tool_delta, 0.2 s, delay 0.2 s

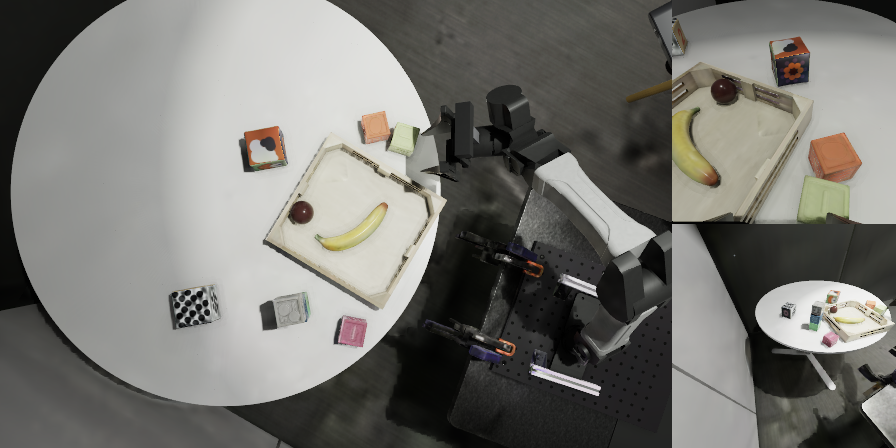R 178 953 194, -87 49 1, 3 4 100, 74. Camera 1073, -1 100 5, 100 1 0

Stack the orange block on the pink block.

R492577538503502493500
